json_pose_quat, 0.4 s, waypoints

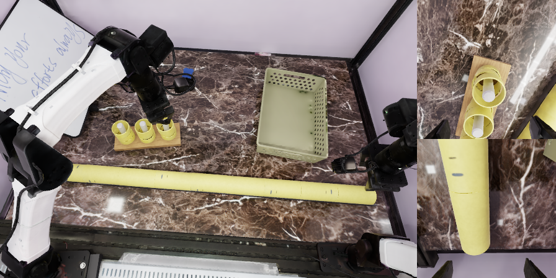R 194 -431 119, -2 -6 -100, 99 -12 -1, 64. L 385 117 154, 6 -16 -99, -92 -39 1, 72. Camera 0 5 724, 45 -3 -89, -2 -100 2
{"right": {"position": [0.194, -0.431, 0.119], "rotation": [0.017, 0.748, 0.663, -0.029], "gripper": 0.064}, "left": {"position": [0.385, 0.117, 0.154], "rotation": [0.050, 0.830, -0.551, 0.069], "gripper": 0.072}}

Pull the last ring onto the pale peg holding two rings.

{"right": {"position": [0.195, -0.432, 0.123], "rotation": [0.018, 0.747, 0.664, -0.024], "gripper": 0.065}, "left": {"position": [0.384, 0.116, 0.154], "rotation": [0.051, 0.829, -0.553, 0.071], "gripper": 0.073}}
